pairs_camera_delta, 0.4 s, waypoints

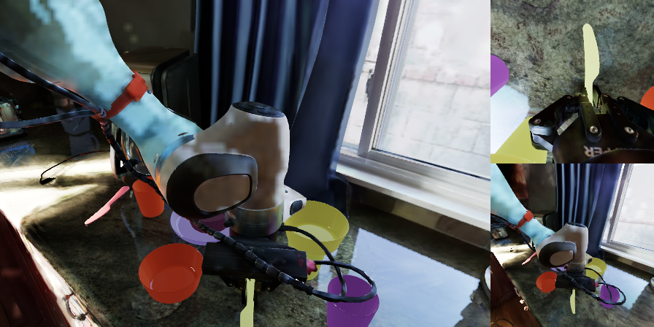R 8 236 538, -2 89 45, -99 -7 9, 16. Camera 481, 1 -88 -47

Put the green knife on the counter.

position x=-1 y=+6 z=+4 rotation rx=+1.0 ry=+2.2 rz=+0.2 grip=-16
